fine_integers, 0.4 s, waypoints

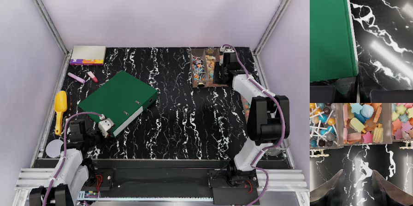R 454 -285 116, 70 -2 -71, -3 -100 0, 32. L 182 227 27, 52 -64 -57, -77 -64 1, 3. Camera -176 9 949, 51 2 -86, 1 -100 -2
45431,-28512,11623,28997,-452,11857,3156,18209,22652,2704,22417,-10398,11687,252

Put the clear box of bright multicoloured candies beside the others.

34585,-40309,11743,28826,-76,12591,3168,18203,22643,2704,22410,-10398,11685,0
